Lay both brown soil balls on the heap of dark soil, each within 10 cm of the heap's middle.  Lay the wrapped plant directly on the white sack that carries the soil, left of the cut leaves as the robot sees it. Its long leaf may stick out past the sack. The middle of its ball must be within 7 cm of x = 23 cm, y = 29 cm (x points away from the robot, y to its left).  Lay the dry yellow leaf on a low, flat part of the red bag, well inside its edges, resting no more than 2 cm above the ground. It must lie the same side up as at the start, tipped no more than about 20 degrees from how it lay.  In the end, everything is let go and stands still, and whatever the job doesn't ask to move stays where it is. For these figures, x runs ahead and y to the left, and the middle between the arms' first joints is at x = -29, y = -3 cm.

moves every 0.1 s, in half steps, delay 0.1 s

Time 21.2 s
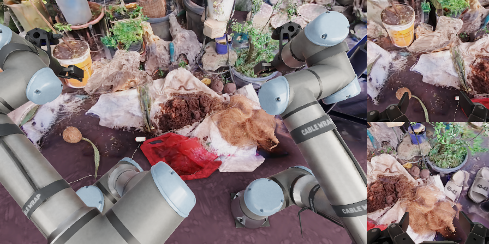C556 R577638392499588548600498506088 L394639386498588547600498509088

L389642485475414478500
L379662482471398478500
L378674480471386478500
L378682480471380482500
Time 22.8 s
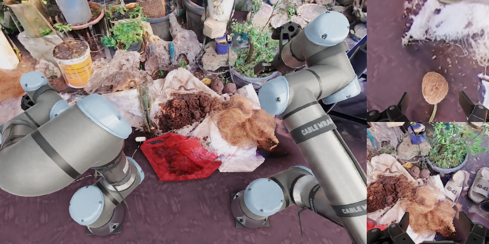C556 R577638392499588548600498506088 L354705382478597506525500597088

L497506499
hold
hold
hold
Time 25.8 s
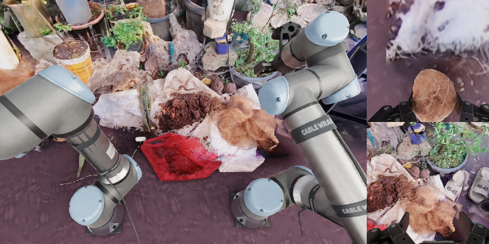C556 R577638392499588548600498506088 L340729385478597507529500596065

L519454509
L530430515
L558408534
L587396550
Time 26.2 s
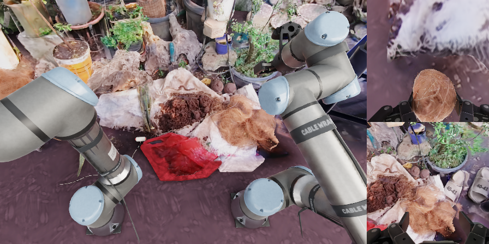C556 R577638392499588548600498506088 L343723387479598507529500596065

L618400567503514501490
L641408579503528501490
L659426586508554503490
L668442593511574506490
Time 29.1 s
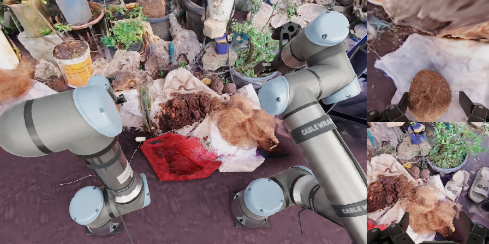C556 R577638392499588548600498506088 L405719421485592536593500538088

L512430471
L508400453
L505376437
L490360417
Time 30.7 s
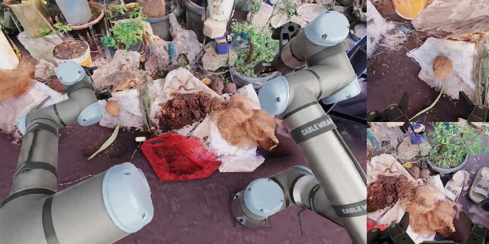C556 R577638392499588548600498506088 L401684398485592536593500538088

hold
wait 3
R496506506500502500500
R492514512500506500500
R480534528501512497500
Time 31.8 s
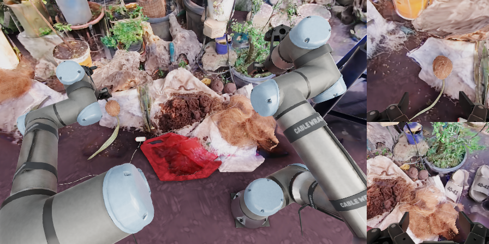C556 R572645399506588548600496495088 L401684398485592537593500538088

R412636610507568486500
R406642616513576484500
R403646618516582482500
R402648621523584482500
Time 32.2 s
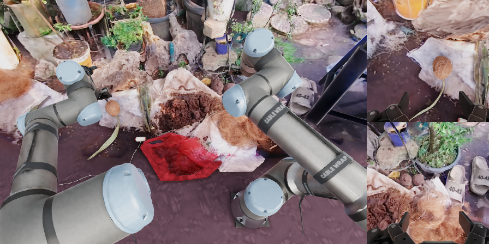C556 R562662412525586545594491466088 L401684398485592537593500538088

R402648621526584480500
R401646623531582480500
R402648622533578479500
R402650622533572479500
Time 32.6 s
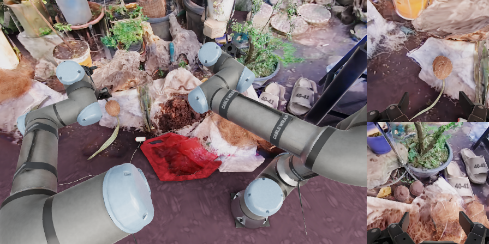C556 R550680427547578541575489435088 L401684398485592536593500538088

R404652622533564479500
R411652621528552484500
R417652621524540485500
R434638609518526490500
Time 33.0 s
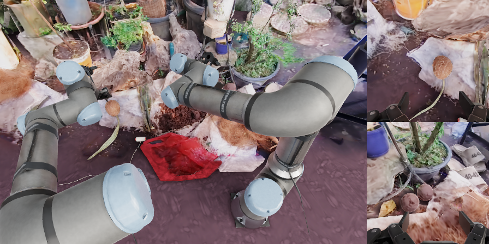C556 R539697442563569536555493417088 L401684398485592536593500538088

R447624599510516493500
R465596576506510498500
R477574558
R486546539
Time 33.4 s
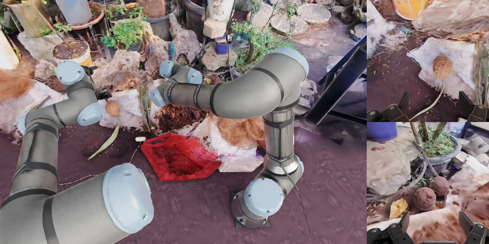C556 R533711453567566534549496413088 L401684398485592536593500538088

R492528523
R497514512
R499506507
R500504504
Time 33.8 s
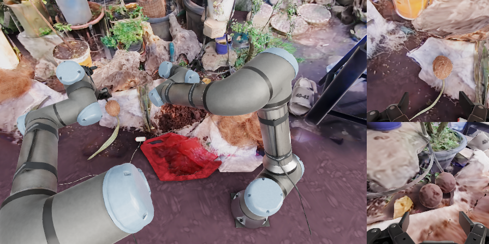C556 R532715455567566534548496413088 L401684398485592536593500538088

hold
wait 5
R509504505501498497500
R517510508
R542528521503498497500
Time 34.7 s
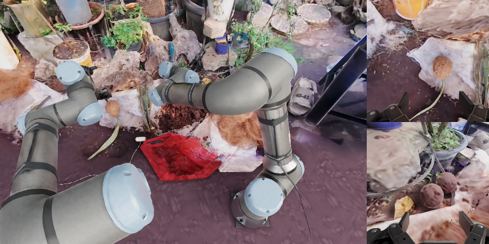C556 R532715456567566534548496413088 L401684398485592536593500538088

R564546533504498494500
R576554539504498494500
R579558542505498496500
R576554539
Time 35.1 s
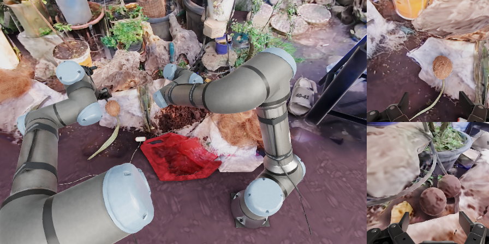C556 R539720460568564536549497413088 L401684398485592536593500538088

R570550535
R560542529
R551536524
R535526515
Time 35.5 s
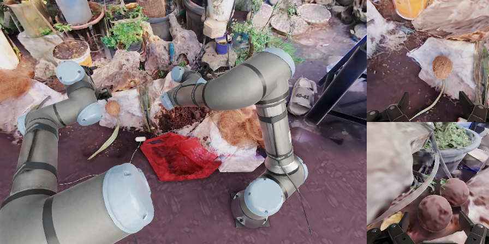C556 R547726465568563537550497413088 L401684398485592536593500538088

R524518509
R512510503499500498460
R507506501499500498460
R504504500497500499460
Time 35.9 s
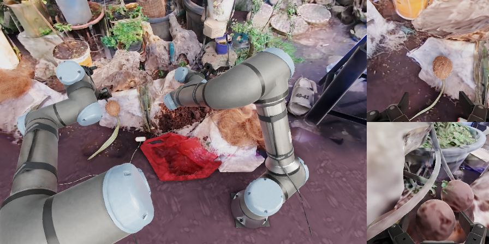C556 R550728466568563537550497413088 L401684398485592536593500538088

hold
R502502499498500501460
R499502498500502500460
R499500498500502500460
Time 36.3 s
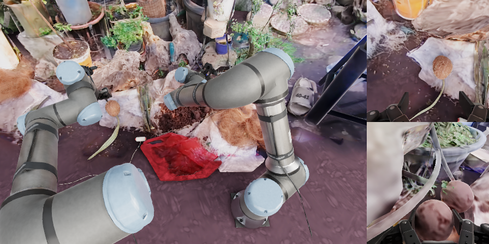C556 R550728466569563537550497413066 L401684398485592536593500538088

R499500498500502500460
hold
hold
hold
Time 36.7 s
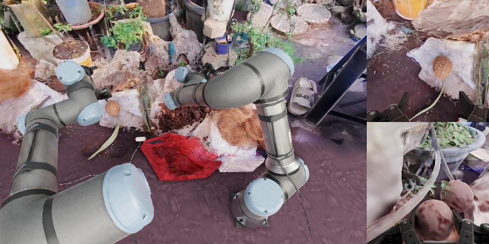C556 R550728466569563536549497413066 L401684398485592536593500538088

hold
R495490498502498499490
R489480496503496497490
R481462491507492491490
R475444487509490485490
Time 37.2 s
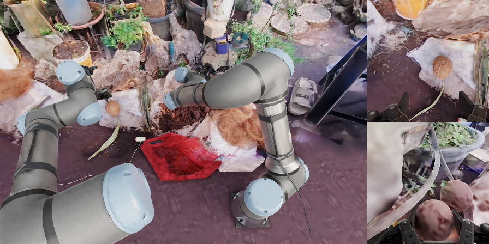C556 R549727465569562537549496413066 L401684398485592536593500538088

R467432479514488481490
R459428470515488478490
R448426459515488478490
R439428450513488479490
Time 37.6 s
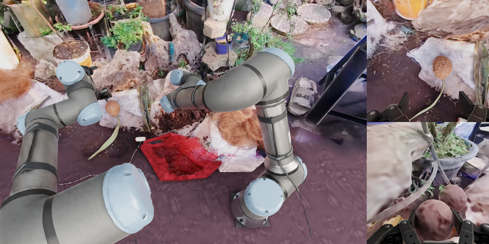C556 R545720462572554543553496415066 L401684398485592536593500538088

R426426434508490488490
R415426423503492497490
R399426397492492512490
R385428375485492526490
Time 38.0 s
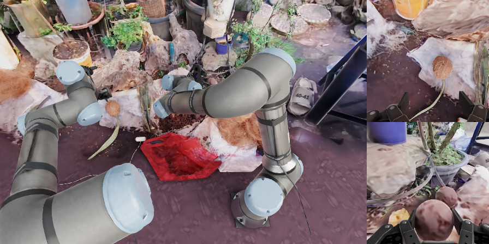C556 R536711454573550547556496417066 L401684398485592536593500538088

R377442350475492539490
R373454330470490546490
R374476317469490548490
R376492307469490548490
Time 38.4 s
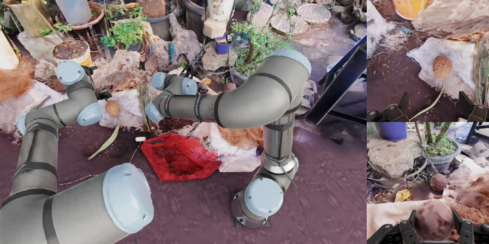C556 R521705436562566543560497420066 L401684398485592536593500538088

R389518317475492539490
R401538329480494530490
R423550361489496520490
R440558391494496511490
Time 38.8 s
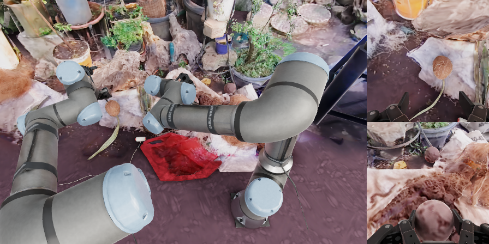C556 R507708414549579537562498422066 L401684398485592536593500538088

R461556425496498506490
R475552452
R484538474
R492526486
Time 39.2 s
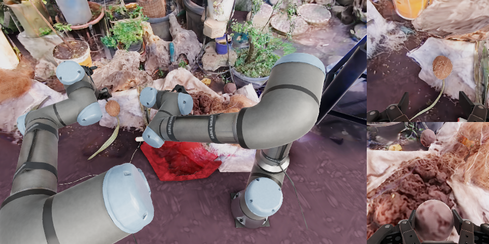C556 R503714405547581536563498422066 L401684398485592536593500538088

R495514493
R497506497
hold
hold
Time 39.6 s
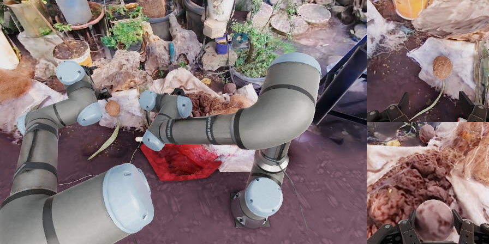C556 R502716404547581536563498422066 L401684398485592536593500538088

hold
hold
R501500502503500501522
R501498502503500501522
R501498502500500500522
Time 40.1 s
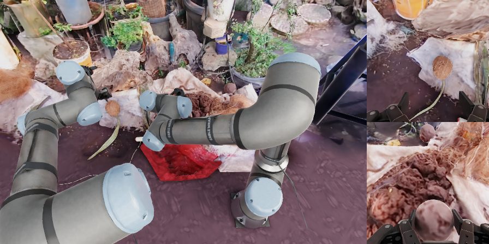C556 R502716404547581536563499423066 L401684398485592536593500538088

R501498502500500500522
R500498500500500500522
R500498500500500500506
hold
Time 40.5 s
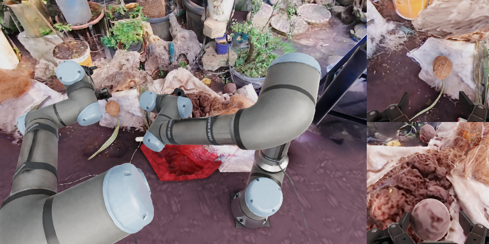C556 R502716404547581537563499423088 L401684398485592536593500538088

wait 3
R494492496
R490484491
R481462486
R474444481
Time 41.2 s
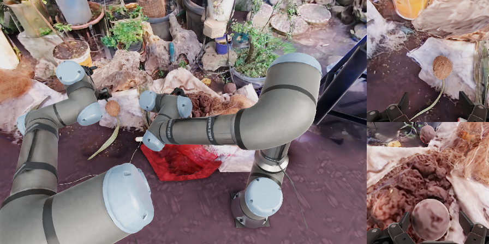C556 R502715404547580537563499423088 L401684398485592536593500538088

R487438495508518508500
R505438511515534515500
R535444541526562526500
R563452566535582535500
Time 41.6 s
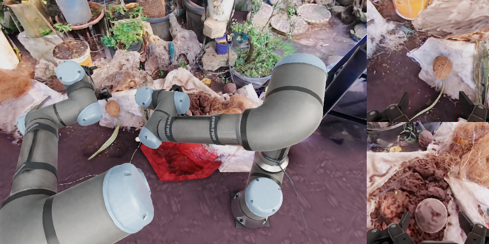C556 R501707404547581536556504417088 L401684398485592536593500538088

R589466590544606542500
R604478605553622547500
R614490612558634549500
R617498615562642547500
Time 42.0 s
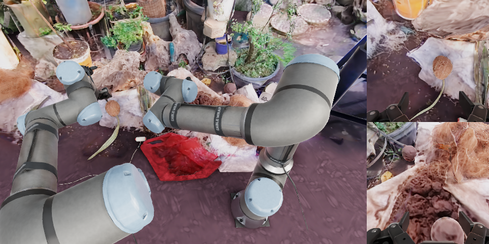C556 R511703415547583531512528405088 L401684398485592536593500538088

R618504617564646547500
R620508616563650545500
R623512619564652542500
R626516622563652540500
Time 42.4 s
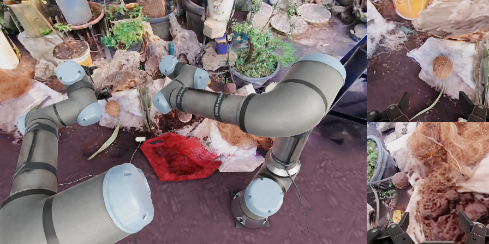C556 R526703429547585524451548427088 L401684398485592536593500538088

R631520627561646535500
R637522631557640532500
R629524623545610524500
R621526615533584516500
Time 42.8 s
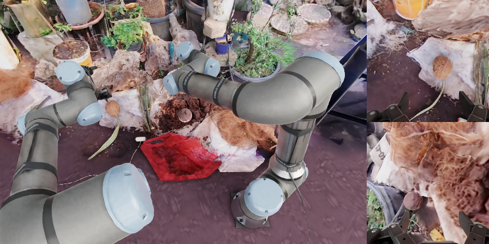C556 R541705444547587517415549482088 L401684398485592536593500538088

R596522592522554510500
R573520569514534507500
R548514545508520503500
R528510525503512503500
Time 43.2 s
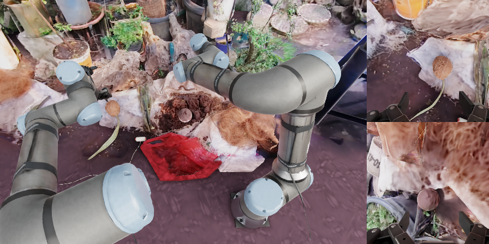C556 R552707455546588514411546506088 L401684398485592536593500538088

R514508513503506501500
R507506506
R502504504
R501504502
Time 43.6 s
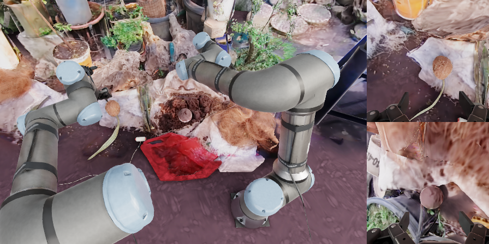C556 R554708457546588514411545508088 L401684398485592536593500538088

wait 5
R504510500
R510520502
R527548508
R540574513
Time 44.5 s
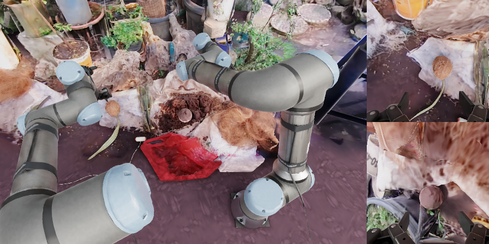C556 R555710457546588514411545509088 L401684398485592536593500538088

R548588514
R549594514
R547588513
R543582510
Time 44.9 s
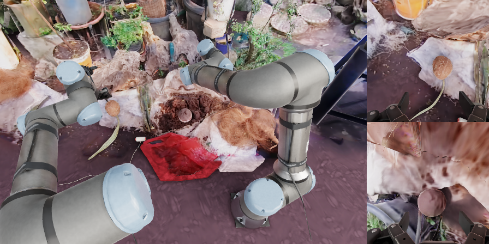C556 R561720459546588514411545509088 L401684398485592536593500538088

R536568508
R531558506
R521540504
R514524503
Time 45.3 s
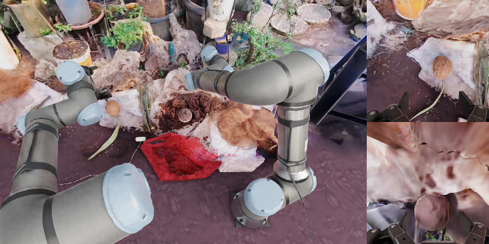C556 R565728460546588514411545509088 L401684398485592536593500538088

R507514501498500501460
R504506500498500501460
R503504501498500501460
hold
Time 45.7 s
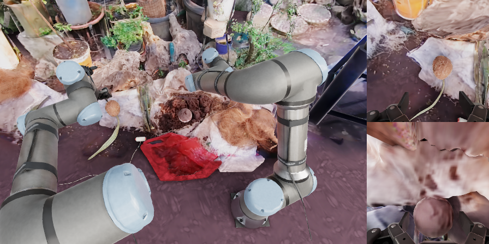C556 R566730460546588513411545508078 L401684398485592536593500538088

R498500501500500500460
R498500501500500500460
R498500501500500500460
R488494503500500500460
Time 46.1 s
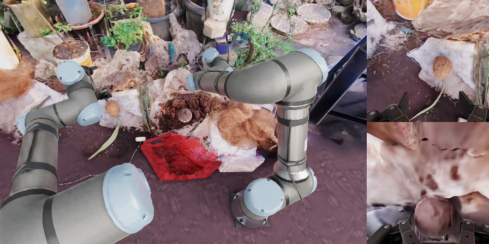C556 R566730460546588513411545508067 L401684398485592536593500538088

R481486506
R465474509502500499490
R452462510
R445450504504500498490
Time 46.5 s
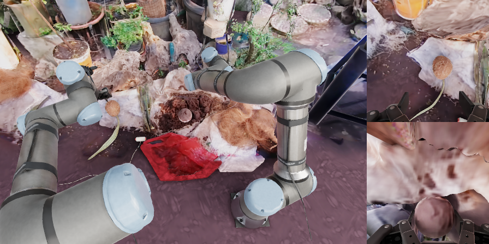C556 R564729460546588513411546508067 L401684398485592536593500538088

R442438497503502497490
R439428485
R437420475503502497490
R435414465501498497490
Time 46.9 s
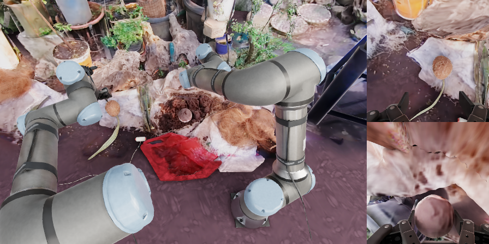C556 R557722459547587513412547509067 L401684398485592536593500538088

R432410458501494497490
R427420451489464496490
R422430446481436495490
R420446441467402490490
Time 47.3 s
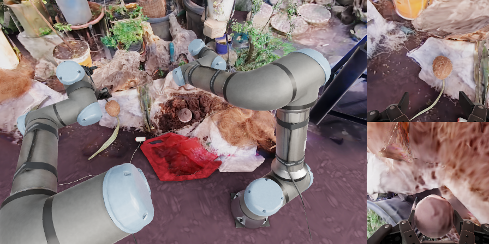C556 R548712454547587515412548502067 L401684398485592536593500538088

R417458438460376487490
R414468437455360482490
R415476439455350480490
R415482439457346475490
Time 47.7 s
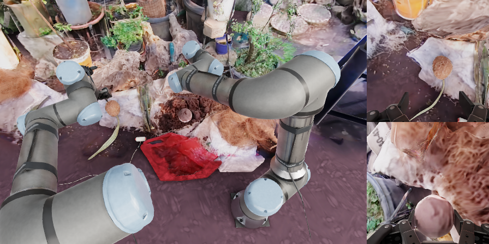C556 R538708447542588523428548450067 L401684398485592536593500538088

R416486440460342472490
R416490440463342466490
R416494440466342462490
R418496442469346459490
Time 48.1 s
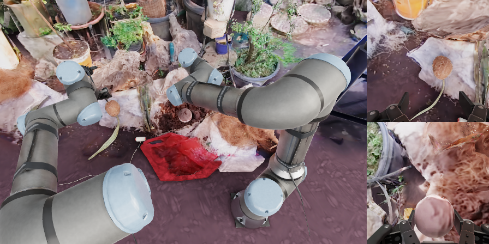C556 R528707440534588533481541411067 L401684398485592536593500538088

R418498442473350457490
R415504439479360457490
R411508436484368457490
R408518433489396465490
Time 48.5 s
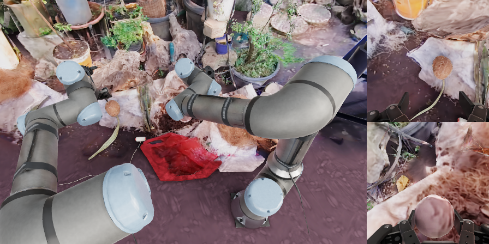C556 R518707433525587542544528415067 L401684398485592536593500538088

R408526433493422473490
R417536438495450483490
R426544445498472490490
R444546456499484494490
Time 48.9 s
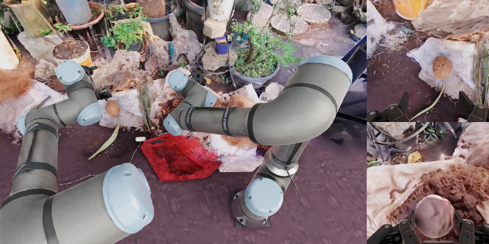C556 R508711425521586546571520432067 L401684398485592536593500538088

R460548467499492498490
R474534481
R486522488
R493512494
